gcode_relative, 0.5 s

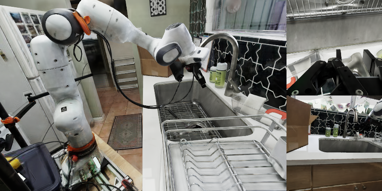R 578 -328 397, 45 -18 -87, 68 71 21, 43. Camera -119 -630 707, 60 67 -44, 70 -70 -12

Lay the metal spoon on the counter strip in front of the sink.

G91 G1 X4.3 Y49.7 Z-37.4 A4.3 B3.3 C-10.8 S42.8
